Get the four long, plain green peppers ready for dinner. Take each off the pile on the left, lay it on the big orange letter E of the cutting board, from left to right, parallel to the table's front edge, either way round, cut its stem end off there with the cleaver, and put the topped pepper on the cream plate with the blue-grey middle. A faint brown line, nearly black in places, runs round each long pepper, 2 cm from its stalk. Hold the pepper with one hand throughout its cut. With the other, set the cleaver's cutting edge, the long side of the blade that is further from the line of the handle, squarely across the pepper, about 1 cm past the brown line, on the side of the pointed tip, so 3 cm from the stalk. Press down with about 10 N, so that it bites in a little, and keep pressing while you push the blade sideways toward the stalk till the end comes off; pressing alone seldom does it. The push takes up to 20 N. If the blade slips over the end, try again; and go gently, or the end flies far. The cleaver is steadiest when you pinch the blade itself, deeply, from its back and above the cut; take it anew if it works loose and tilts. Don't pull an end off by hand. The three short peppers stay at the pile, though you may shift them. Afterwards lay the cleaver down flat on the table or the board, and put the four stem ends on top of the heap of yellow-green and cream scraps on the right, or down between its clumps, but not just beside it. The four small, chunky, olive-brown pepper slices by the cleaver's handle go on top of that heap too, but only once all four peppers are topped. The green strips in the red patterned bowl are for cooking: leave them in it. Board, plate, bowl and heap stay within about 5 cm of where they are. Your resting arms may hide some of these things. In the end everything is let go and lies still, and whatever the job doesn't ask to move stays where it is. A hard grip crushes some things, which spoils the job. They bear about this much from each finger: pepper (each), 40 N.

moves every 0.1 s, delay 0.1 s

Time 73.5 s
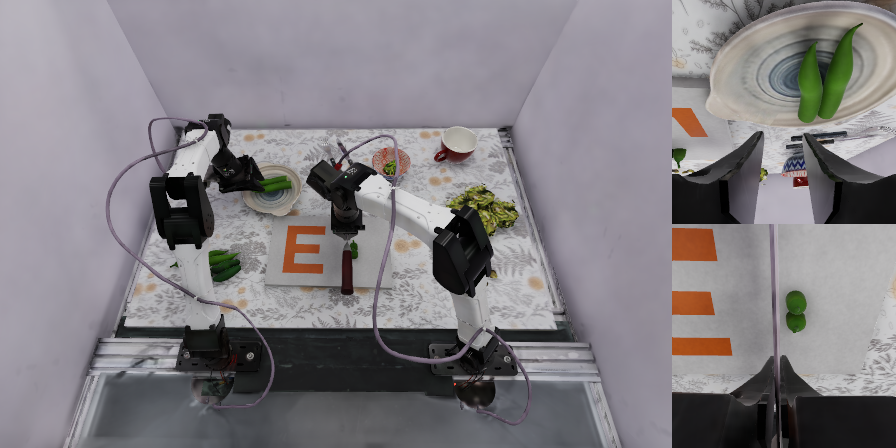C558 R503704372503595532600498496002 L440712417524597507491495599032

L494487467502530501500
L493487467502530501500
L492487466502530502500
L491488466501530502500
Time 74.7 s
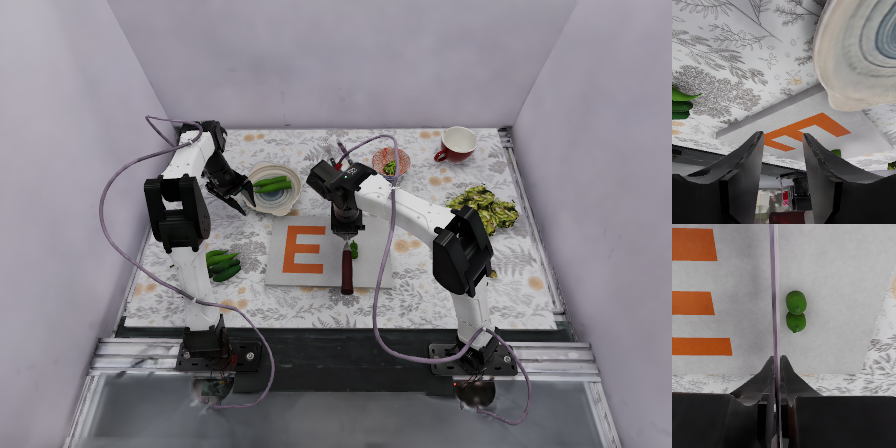C558 R503704372503595532600498496002 L433711397518598490569495573032

L483493473503530502500
L483494472502530502500
L482494473503530502500
L481494475503530502500
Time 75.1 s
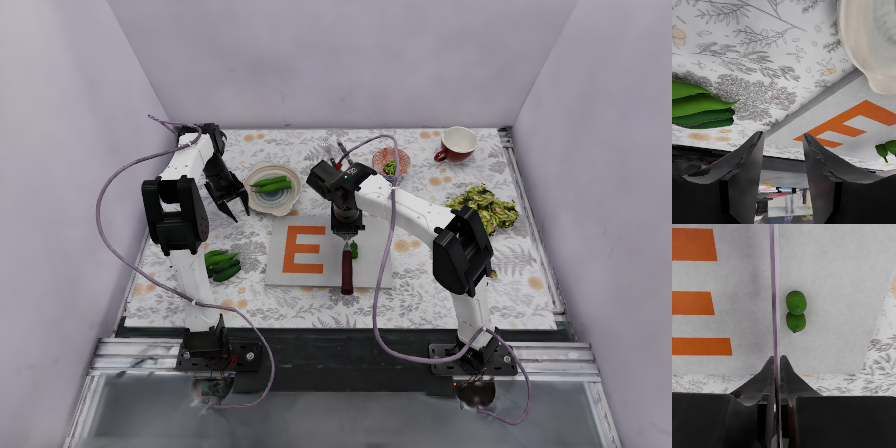C558 R503704372503595532600498496002 L429711391514598486586495551032

L481494476503530502500
L481495478504530502500
L480496479505529502500
L480497480505529502500
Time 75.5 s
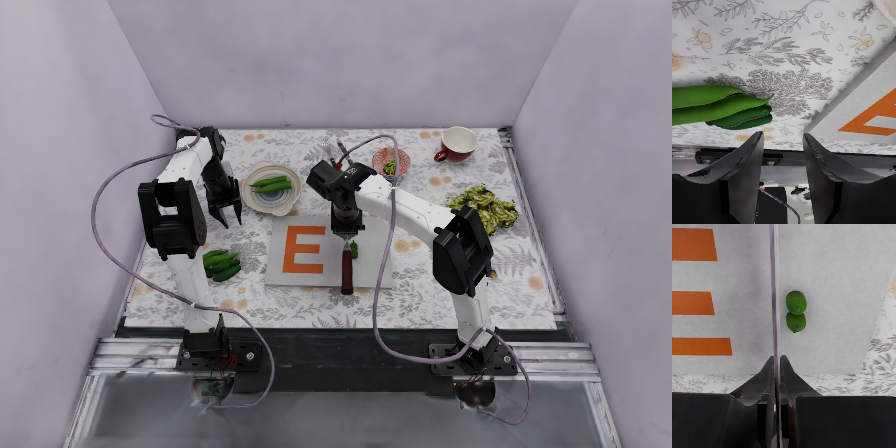C558 R503704372503595532600498496002 L425711385509598484597496525032

L480497482505529502500
L480497484505530502500
L482498486505530502500
L483498488506530501500
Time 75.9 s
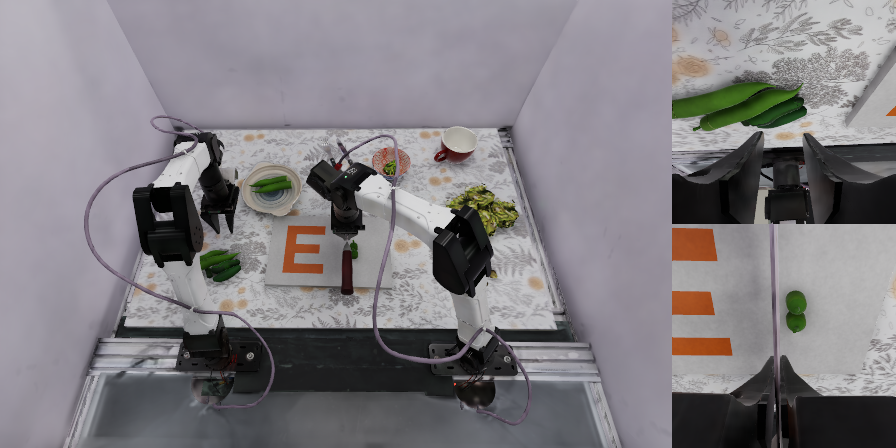C558 R503704372503595532600498496002 L420711381504599485600496497032

L485498489506530500500
L486498490506530499500
L487498491506530499500
L487499491505530499500
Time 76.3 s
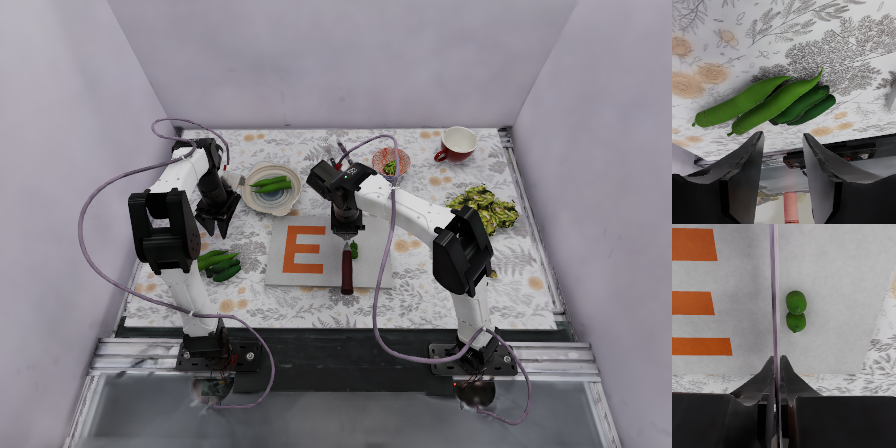C558 R503704372503595532600498496002 L417710378501599487595496470032

L487500491505530499500
L486500492505530499500
L487500492505530499500
L487500492505530499500
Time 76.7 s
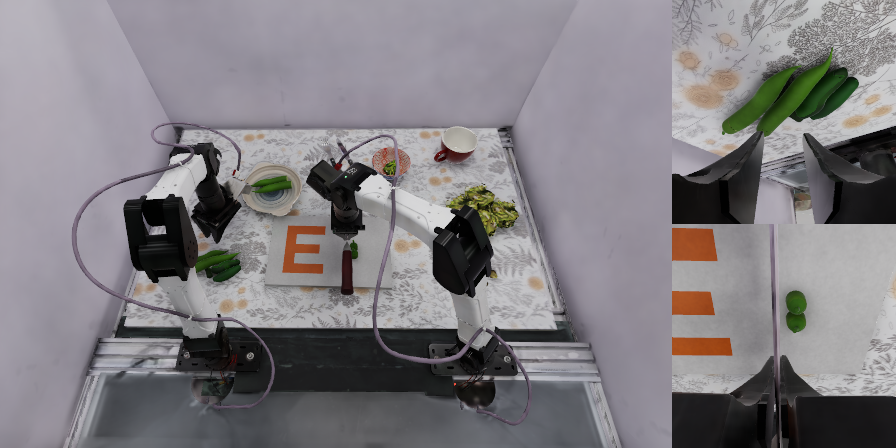C558 R503704372503595532600498496002 L414711376499599490583495444032

L489501493505530499500
L489503493505530499500
L490504494505530499500
L491505494505530499500
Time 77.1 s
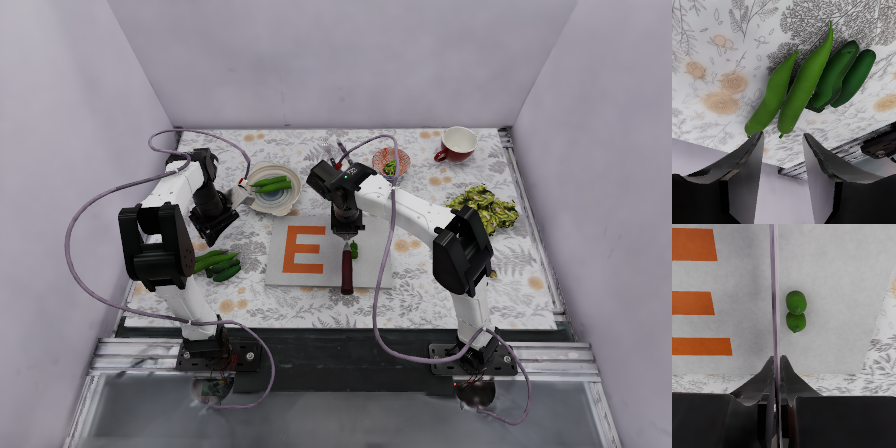C558 R503704372503595532600498496002 L411711373499600492564495423032

L491509494505524499500
L491513494504517499500
L492514495503511499500
L495514497503506499500
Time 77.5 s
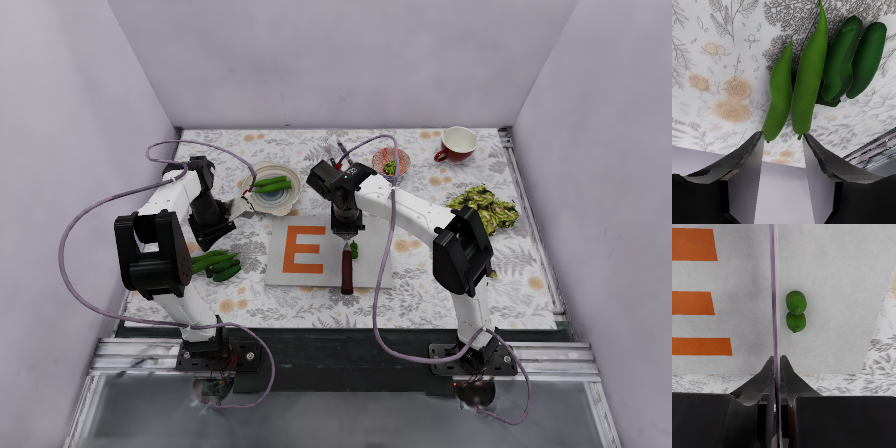C558 R503704372503595532600498496002 L409714372499600495546496411032

L497512499503504499500
L499512498503502499500
L499511497
L500512496
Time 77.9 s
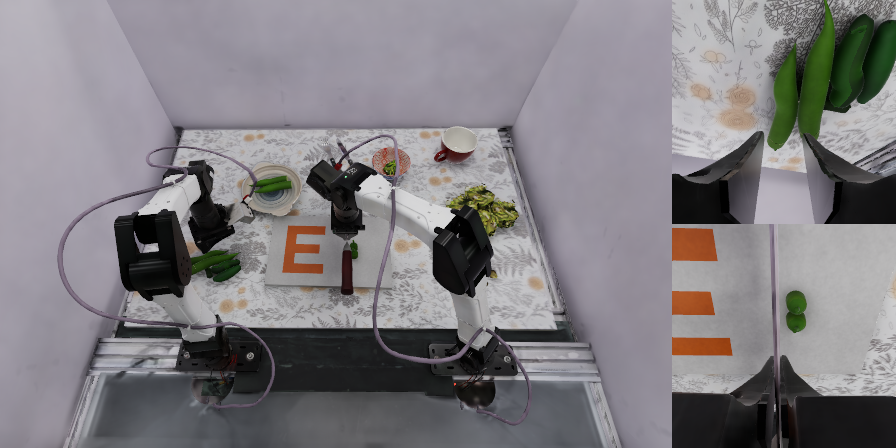C558 R503704372503595532600498496002 L408717372499600496542497409032

L500512496
L500510496
L500508495
L500507495
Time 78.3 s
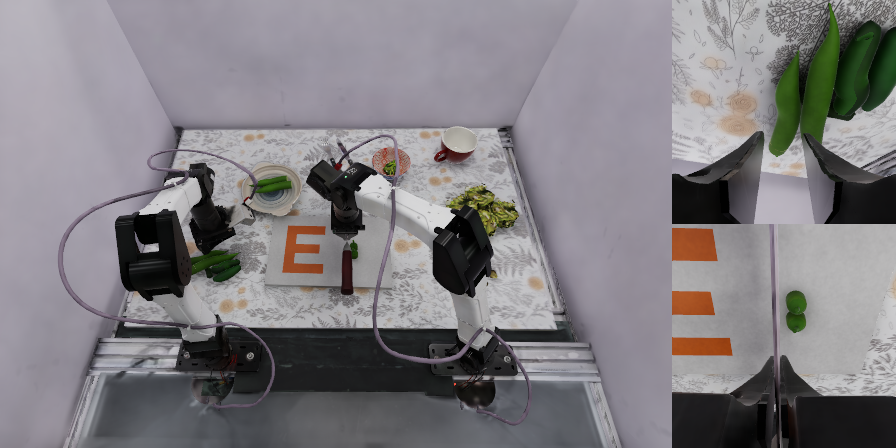C558 R503704372503595532600498496002 L408719372499600498542498409032

L500506494
L500506493
L500506493
L501504494
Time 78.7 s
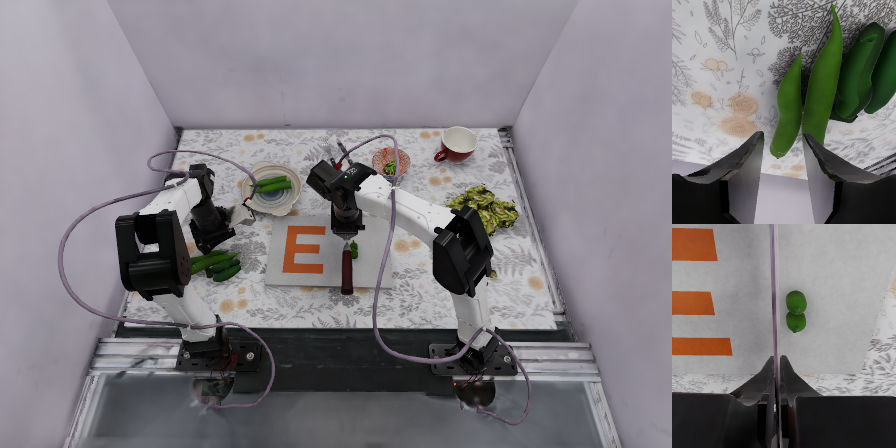C558 R503704372503595532600498496002 L407720372499600497542498409032

L501501498
L502499501
L502498501
L501497500
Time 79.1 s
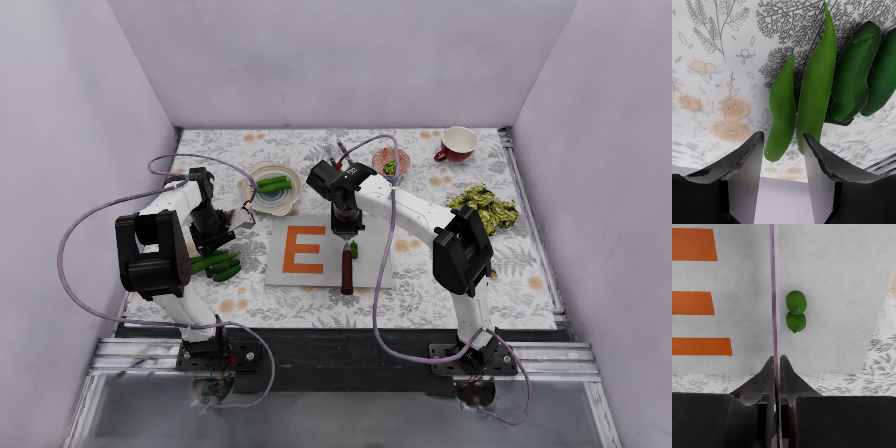C558 R503704372503595532600498496002 L407721371499600497542497409032

L501498500
hold
hold
hold
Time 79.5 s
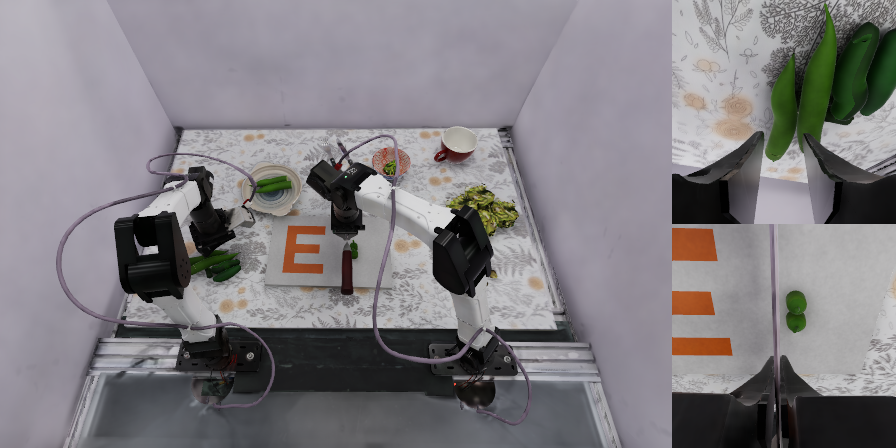C558 R503704372503595532600498496002 L408720371500600498542499409032

L499509499495498508500
L498518499491497515500
L496526499488496521500
L496531500486495525500
L494522501491495520500
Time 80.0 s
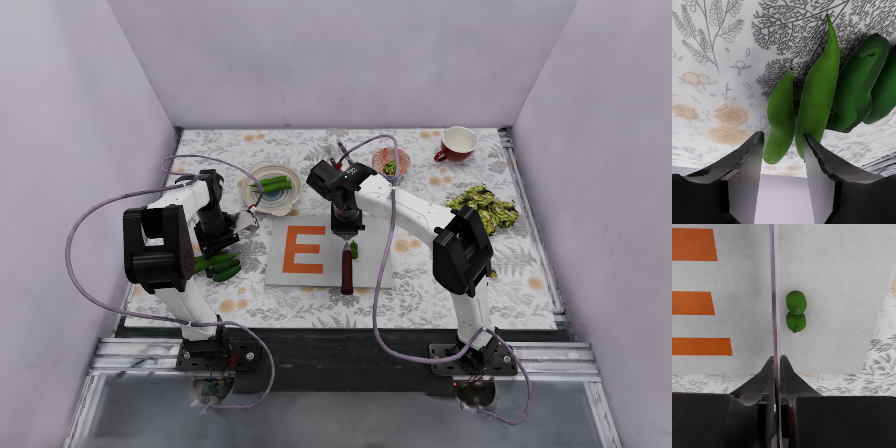C558 R503704372503595532600498496002 L407724371489599491542496409032

L495516500495494513500
L497512498497495506500
L498505499499497505500
L497503502499498505500
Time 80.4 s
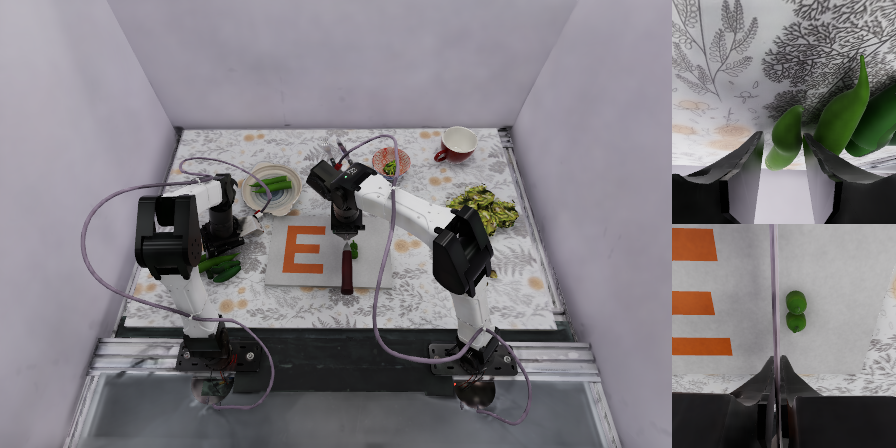C558 R503704372503595532600498496002 L407729372479597486545497411032

L495503504499498504500
L496503503499498504500
L496502504499498504500
L498501504499499504500
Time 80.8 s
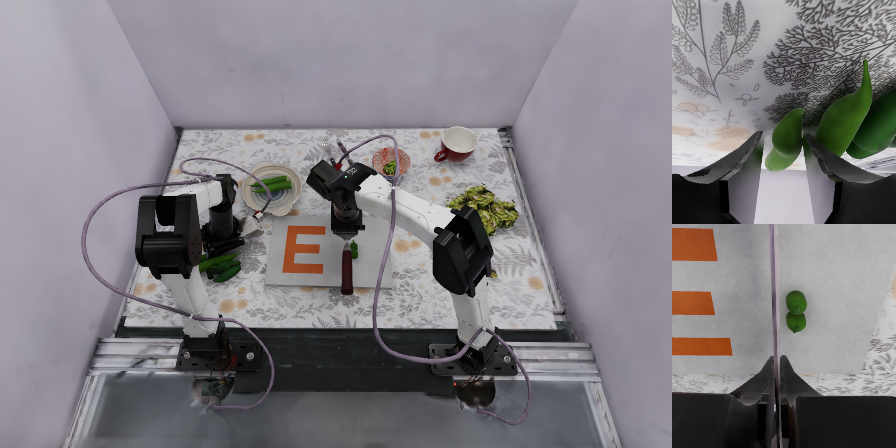C558 R503704372503595532600498496002 L406729372479597486545497411032

L497501504499499504500
L497501504500499504468
L497501504500499504468
L498500505500499503480
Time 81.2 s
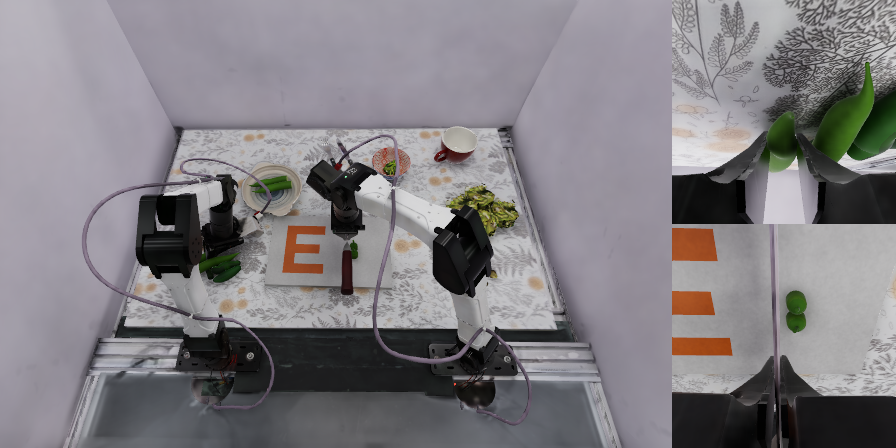C558 R503704372503595532600498496002 L406730371478596485546497411019

L498499505501499502484
L499499504501500501484
L500499502500500501484
L501488501
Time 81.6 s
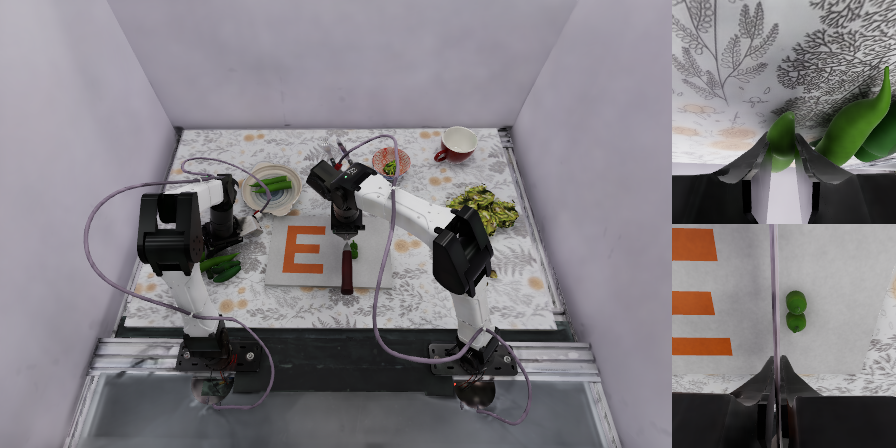C558 R503704372503595532600498496002 L405730372476596485547498412017

L501477501
L501467499
L501461495
L502467493
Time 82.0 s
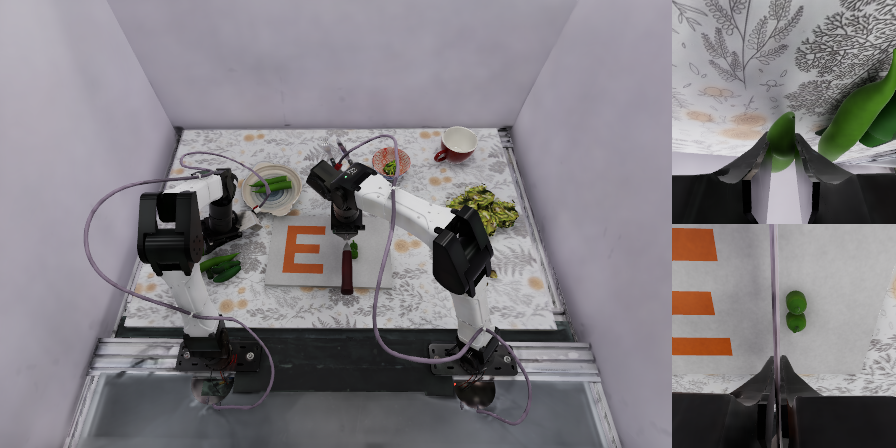C558 R503704372503595532600498496002 L405726375475596486547499412017

L502476492
L502486491
L502491491
L501492493
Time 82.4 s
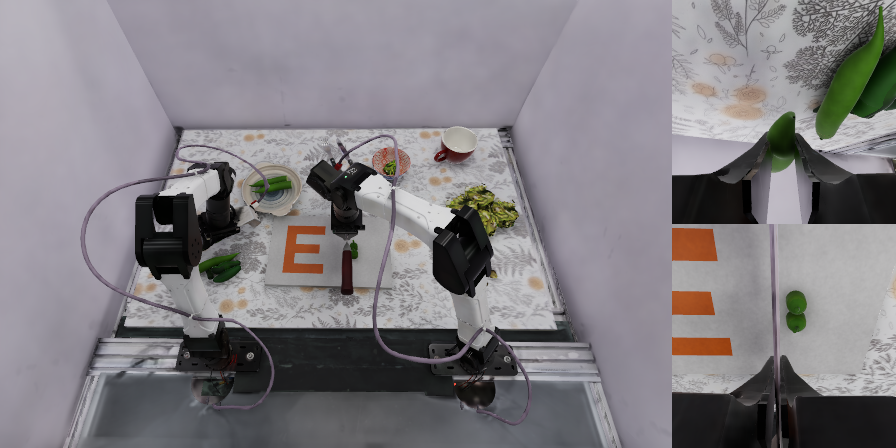C558 R503704372503595532600498496002 L405721374475596485547499412017

L501492495
L501493496
L501495497
L501498498
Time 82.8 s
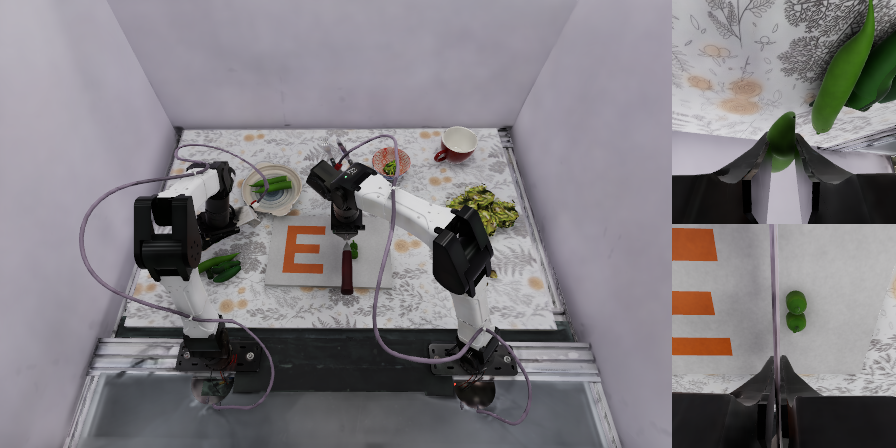C558 R503704372503595532600498496002 L405719373475596485547499412017

hold
hold
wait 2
L505497499500492499490
L511492498500484500490
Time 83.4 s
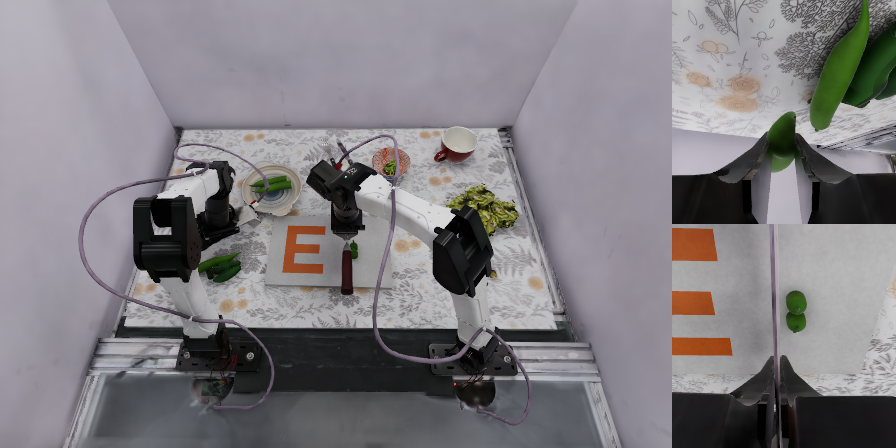C558 R503704372503595532600498496002 L406718373475596485547498412017

L517490497500477500490
L522491497500472499490
L525498491498470498490
L527503486497468498490
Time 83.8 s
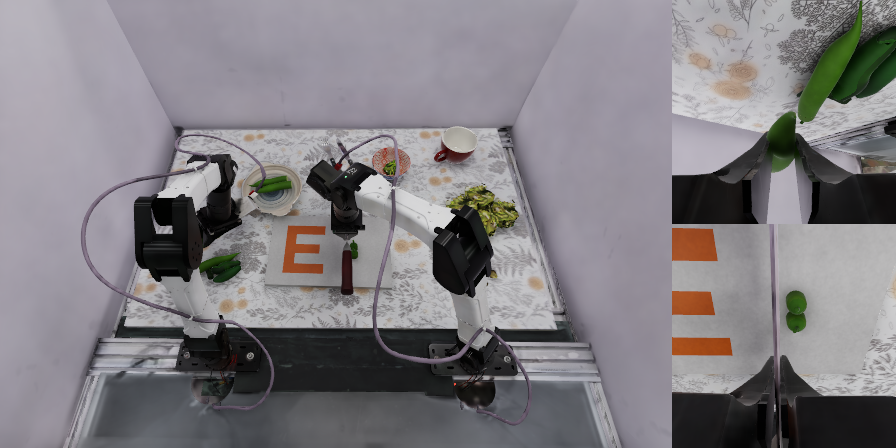C558 R503704372503595532600498496002 L409714373476596484562502422017

L529504484497468498490
L531504485497468498490
L531505487498467498490
L531505488498467498490
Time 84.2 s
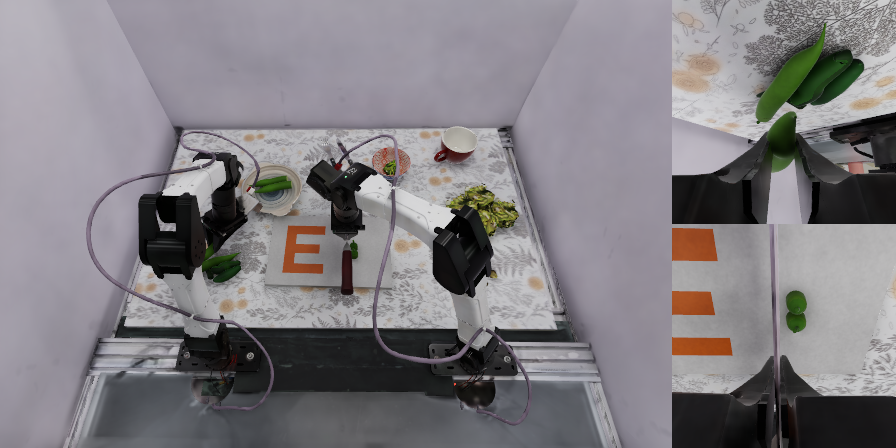C558 R503704372503595532600498496002 L416713369482596477581501441017

L532505490498467498490
L532504491498467498490
L532504493497467498490
L531504494497467498490
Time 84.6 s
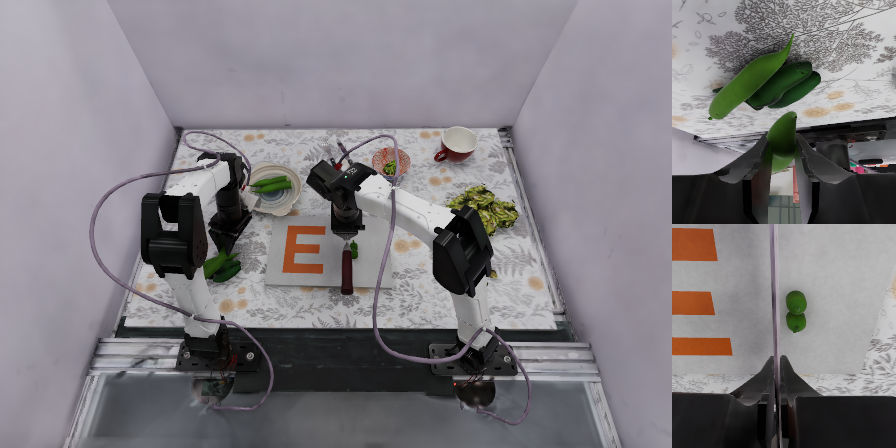C558 R503704372503595532600498496002 L423713365489596474594502466017

L530504496497467498490
L529504498498467498490
L529504499498467498490
L529504500498467498490
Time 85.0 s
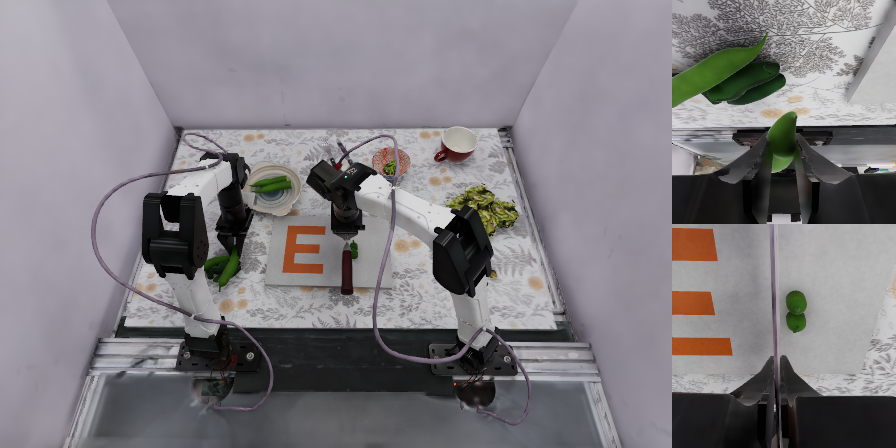C558 R503704372503595532600498496002 L430714364497596472600502495017

L530504501498467498490
L530504502498467497490
L530504503498468497490
L529505503499468497490
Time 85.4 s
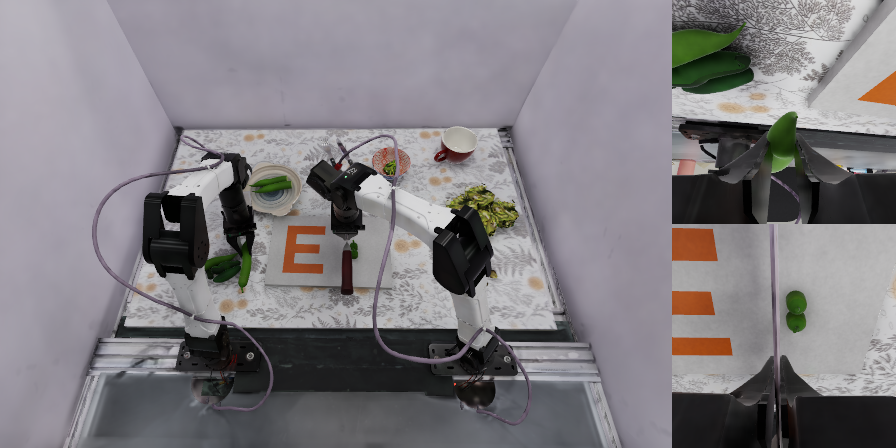C558 R503704372503595532600498496002 L437714364504596472597503523017

L529504503499468497490
L529504504500467497490
L528502508501467497490
L527502510501467497490
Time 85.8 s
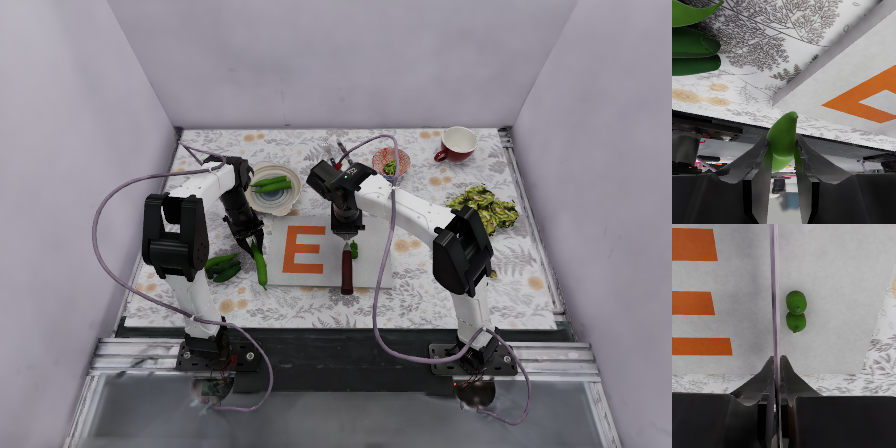C558 R503704372503595532600498496002 L443714364512596473587503549017

L524503511500467497490
L522504511500467497490
L520504511500468497490
L520503513501468497490
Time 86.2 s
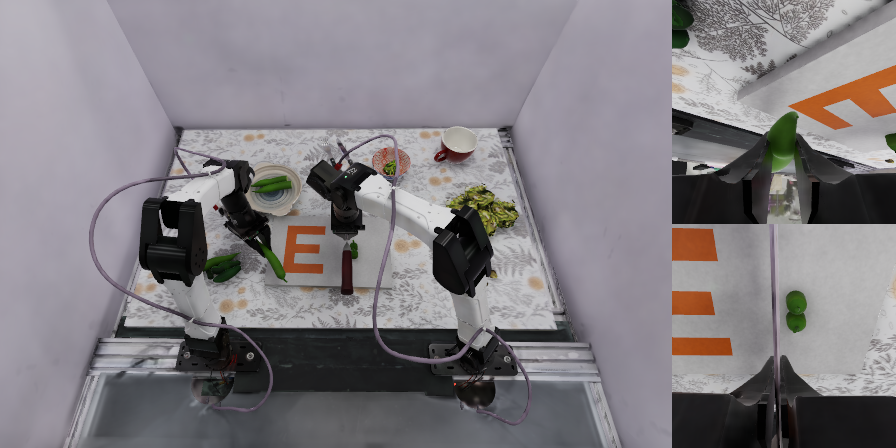C558 R503704372503595532600498496002 L448715365518596478569504572016

L519502514501468497490
L519503515501468496490
L518503516501468496490
L517504516501468496490
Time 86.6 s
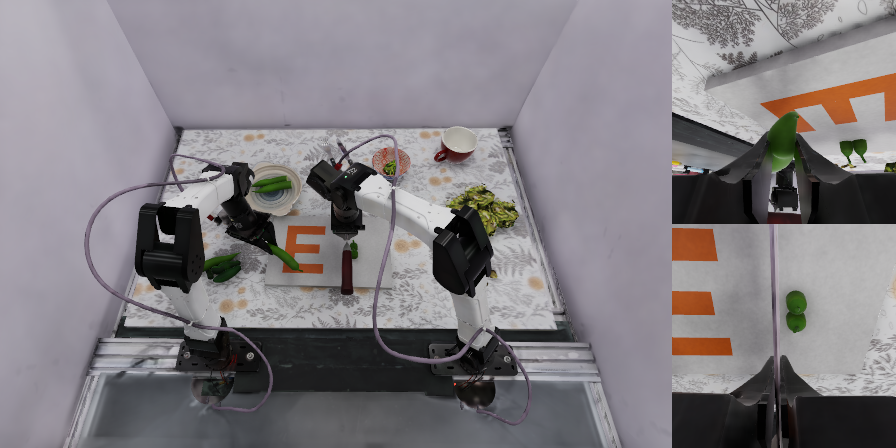C558 R503704372503595532600498496002 L452715368522596485546503589016

L517504517501468496490
L516505517501468496490
L516505516501468496490
L515506516502468496490
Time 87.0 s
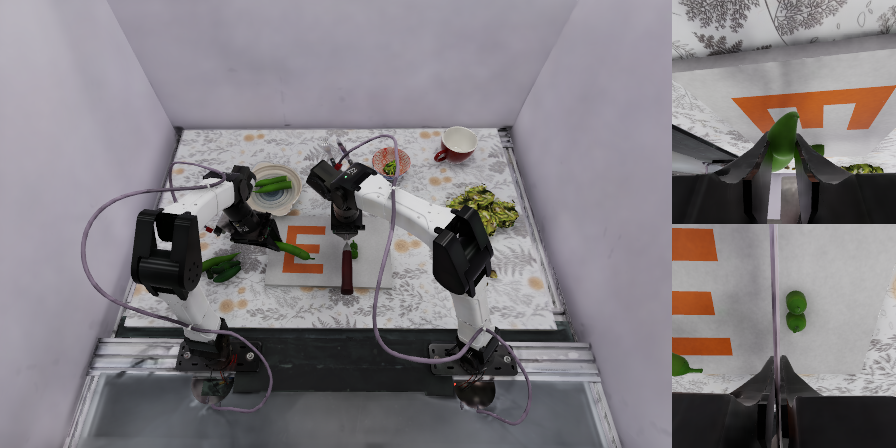C558 R503704372503595532600498496002 L455717370525596492519503598016

L515509515502474496490
L515511515502480496490
R490501501500502500498 L514515515502487497490
R479502502500504501498 L513518513501491497490
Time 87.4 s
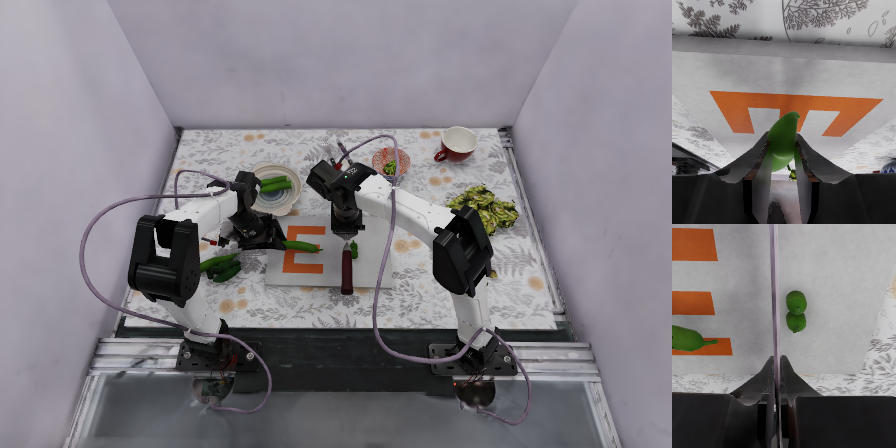C558 R503704372503595532600498496002 L459718372527596498497502600016

R470503504499506501498 L511523509500495497490
R466510502498506500498 L510527506500496498490
R470516497497506498498 L507523504499497498490
R478516495496506496498 L506516504
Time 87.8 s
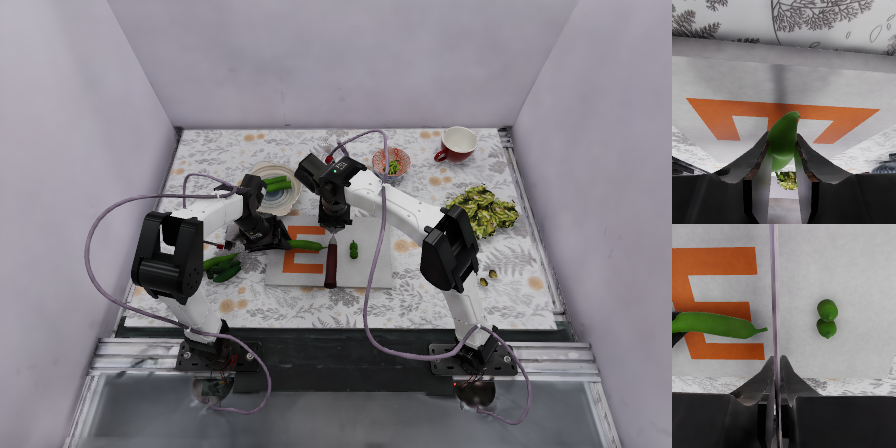C558 R493702376500594535600503492002 L462723373527596501493501600016

R484513496497506496498 L504509505
R491509497498505496498 L503509504
R495510497498505496498 L502509502
R496510496498504496498 L502509502
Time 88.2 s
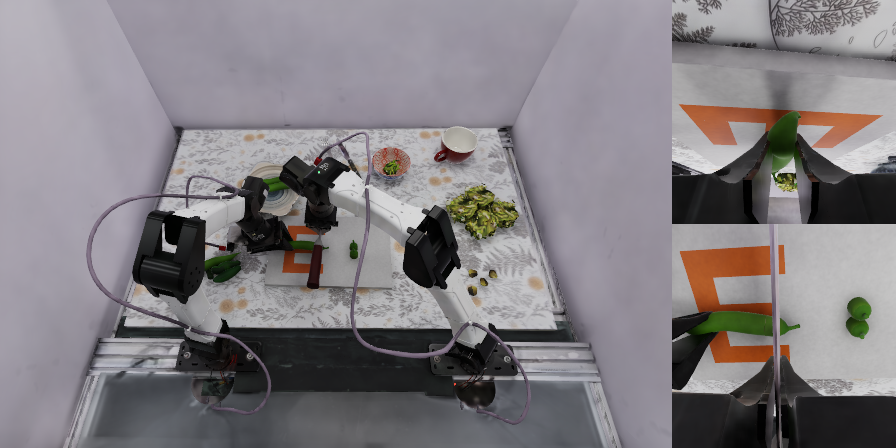C558 R486703376500594534599504488002 L462724374527596502492501600016

R495511498499503496498 L502508501
R494512498499503496498 L502505500
R494512498499503496498 L502501500
R494511498499503495498
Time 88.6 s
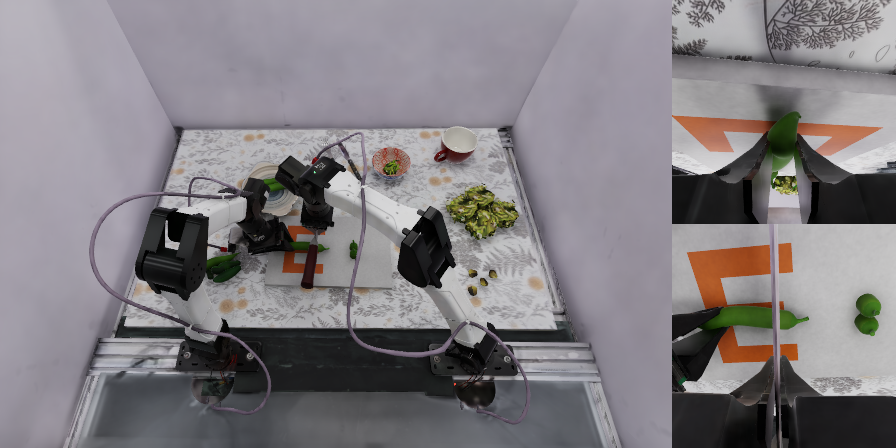C558 R484703376500594533599505486002 L462726375528596501491501600016

R495511498499502495498
R499511498499502495498
R503511496499501495498
R505510497499501495498
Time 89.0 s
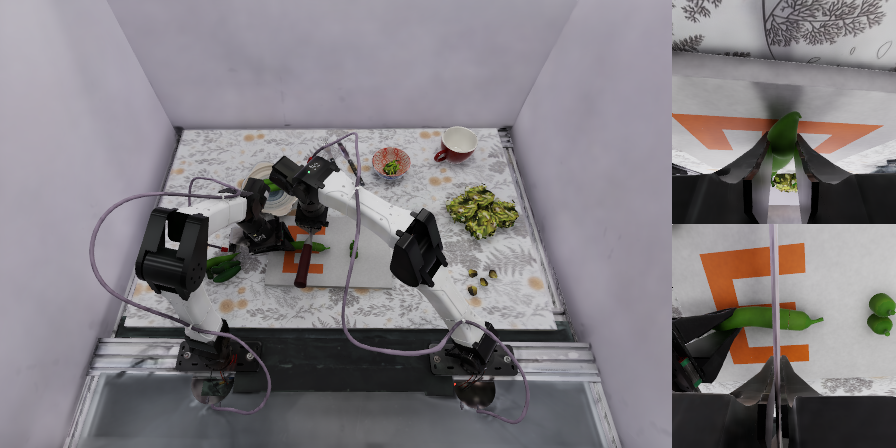C558 R481704377500594533599505484002 L463726375529596501491501600016

R504510498499501495498
R504510498499501495498
R504510498499501495498
R503509498500501496498
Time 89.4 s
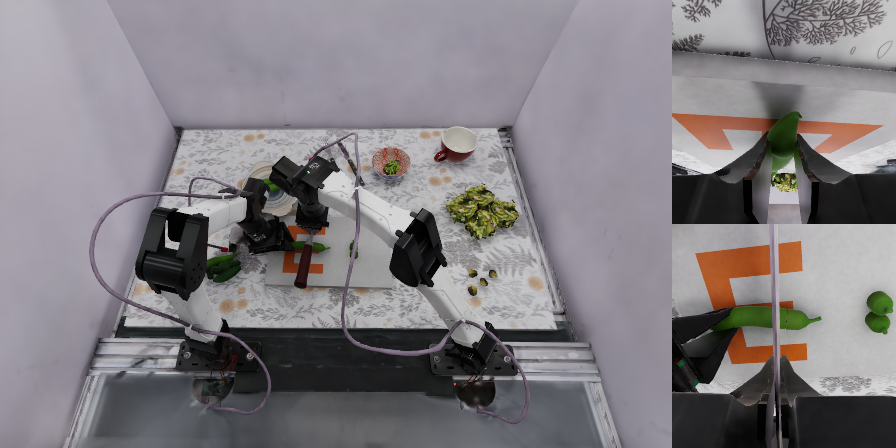C558 R481704376502595532599504484002 L463726375529596501491501600016

R502507498500500497498
R501503499
R501502499
R502502500
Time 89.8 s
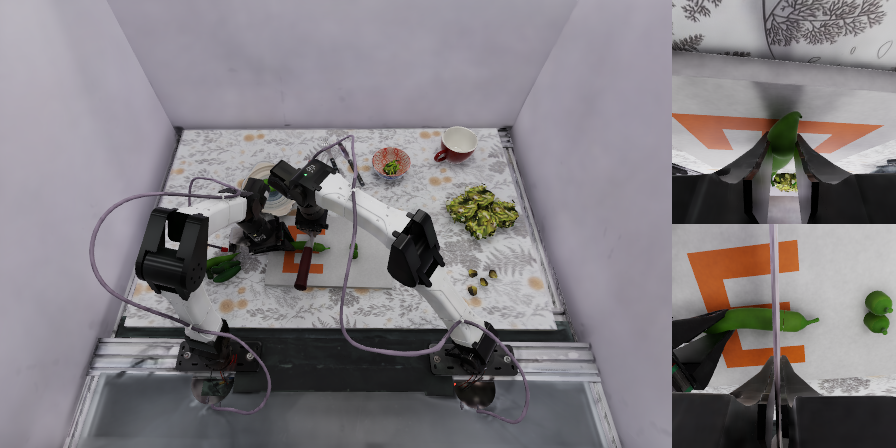C558 R482706376504594533599502483002 L463726375529596501491501600016

R502502500
R502502500
R502502500
R502502500
R502502500
R501502500
hold
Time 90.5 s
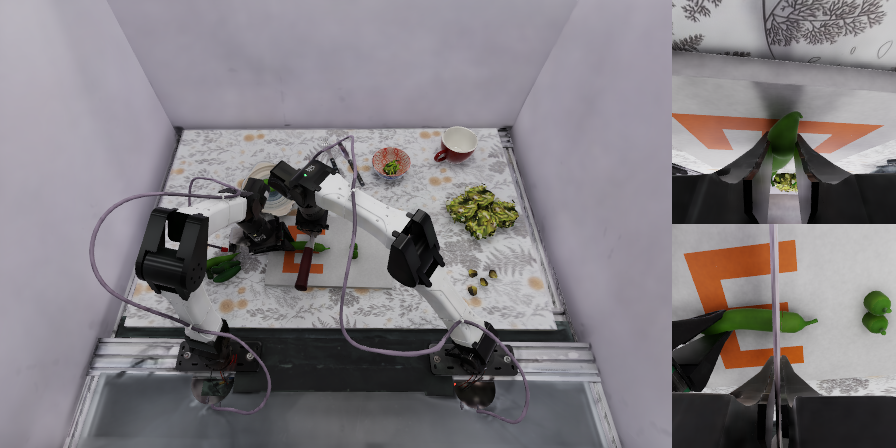C558 R482706376505595532599501483002 L463726375529596501491501600016

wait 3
R496504499500505501498
R492508497500509501498
R492508497500509500498
R493507497500506500498
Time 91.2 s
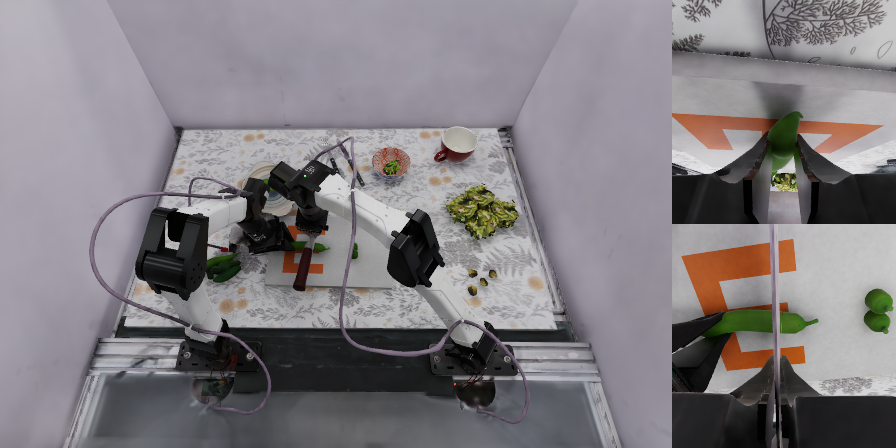C558 R482708376506595532598501480002 L463726375529596501491501600016

R494505498500503500498
R496502499
R496505500
R497509500
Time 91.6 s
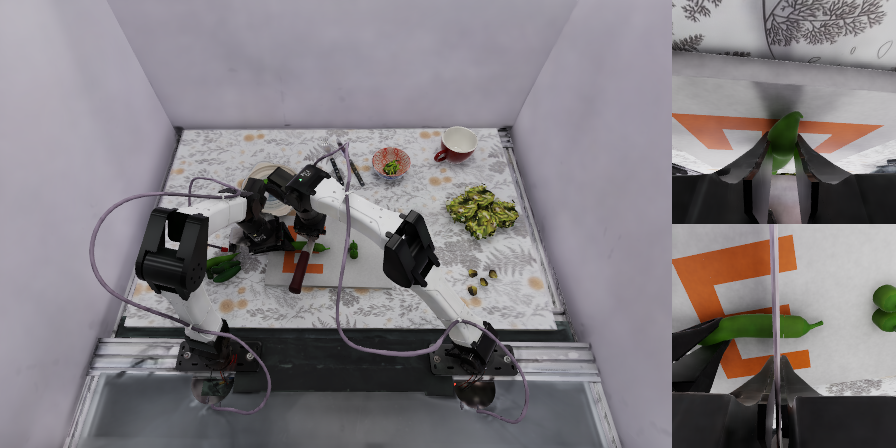C558 R481711375508595530597499477002 L463726375529596501491501600016

R497512499
R497510499
R498508500 L501498500
R498507500 L501499500
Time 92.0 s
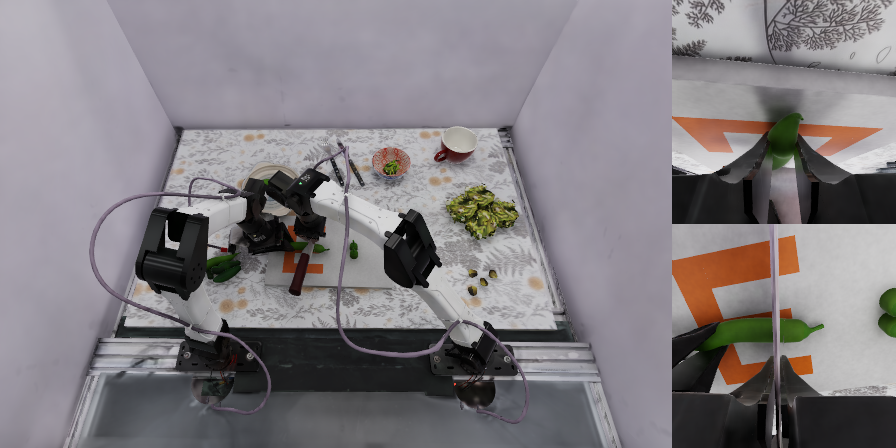C558 R481713375508595531597500476002 L462726375528596501491501600016

R502507499 L501499500
R507507498500501499498 L502499500
R512507497 L502499500
R516507496499501497498 L502499500
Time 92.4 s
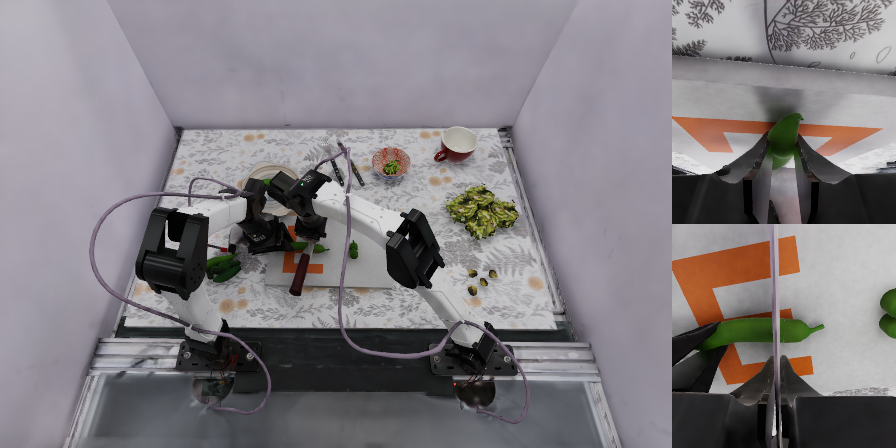C558 R481713375506594532597502476002 L462726375528596501491501600016

R519507495499501495498
R522506494498501494498
R526506493497501492498
R530505492496501490498
